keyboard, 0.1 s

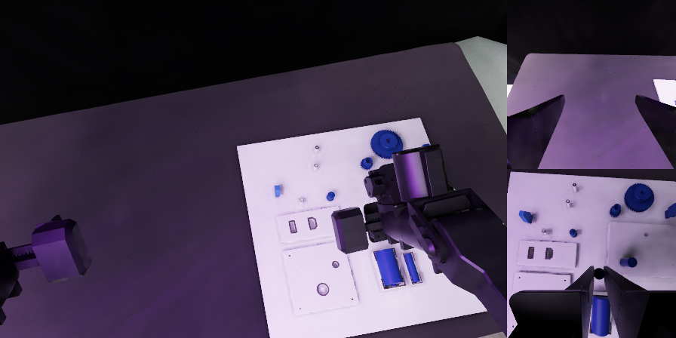R 200 659 213, -9 91 41, 97 0 22, 9. L -286 487 137, -14 68 72, 98 -3 21, 86. Camera 754, -1 91 41, 100 1 0

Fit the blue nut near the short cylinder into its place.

R> a17 f3 s19 x9
